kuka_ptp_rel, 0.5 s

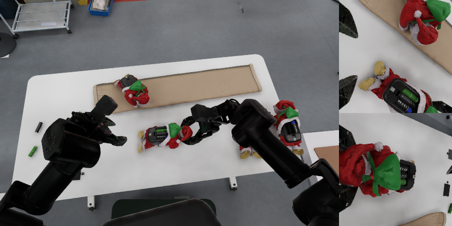R joints -41 -39 52 -87 -6 16 68, 438 -80 60, -10 64 -77, 99 15 0, 47. L joints -24 33 -30 -123 -24 89 -69, 439 169 107, 27 -36 -89, -75 -66 3, 69. Camera 152 -10 922, 41 -2 -91, -1 -100 1

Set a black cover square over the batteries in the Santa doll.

R: GRIP(2.8)
L: PTP_REL {A1 6.62, A2 -7.67, A3 8.28, A4 5.12, A5 -27.58, A6 0.48, A7 -15.51}
L: GRIP(69.7)
